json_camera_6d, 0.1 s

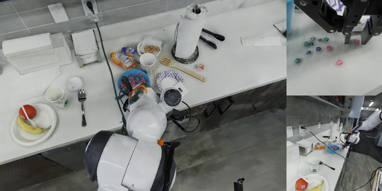R 129 12 1136, 5 1 100, 99 15 -5, 26. Camera 1037, 0 -45 -89
{"arm": {"position": [0.129, 0.012, 1.136], "rotation": [0.151, -0.988, 0.002, 0.987, 0.151, -0.052], "gripper": 0.026}}

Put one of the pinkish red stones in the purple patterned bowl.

{"arm": {"position": [0.136, 0.010, 1.141], "rotation": [0.150, -0.988, -0.023, 0.986, 0.151, -0.066], "gripper": 0.025}}
